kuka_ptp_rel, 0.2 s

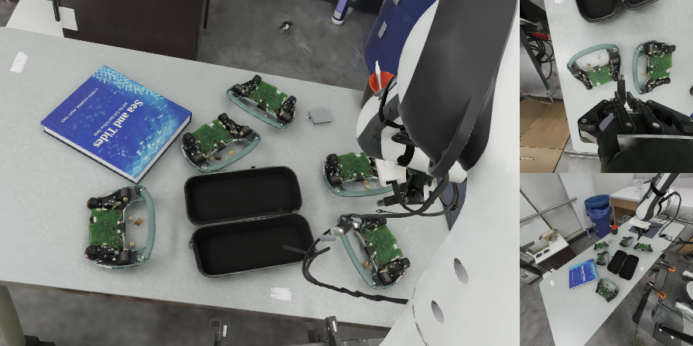R joints -10 21 -20 -135 -1 157 68, 441 -289 133, -1 -13 -99, 100 -9 0, 18. Camera 10 199 888, 52 -23 -82, -13 -97 18

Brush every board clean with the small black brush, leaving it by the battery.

PTP_REL {A1 -3.80, A2 3.10, A3 4.77, A4 6.07, A5 5.86, A6 -4.58, A7 -3.89}
GRIP(0.0)
